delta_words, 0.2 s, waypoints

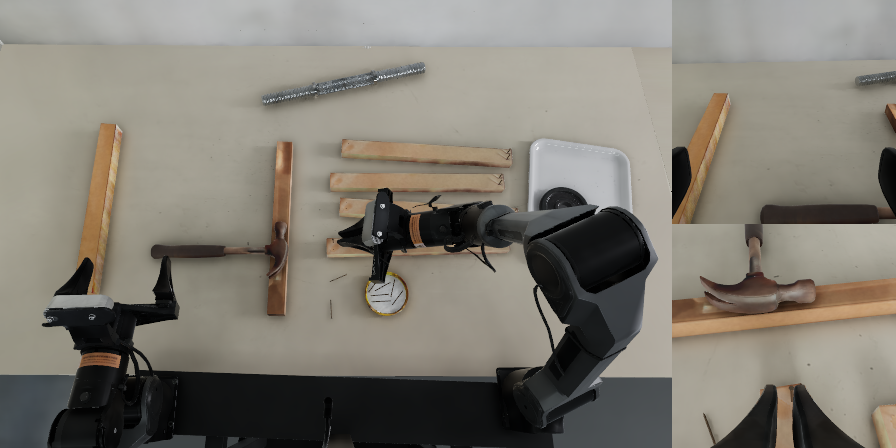R 19 783 260, -82 56 9, 13 3 99, 9. L -304 661 175, -5 27 96, 100 5 4, 106. Camera 851, 0 94 34, 100 0 0

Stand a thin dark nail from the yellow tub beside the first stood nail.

R right 2 away 2 cw 1 tipright 1 close 1
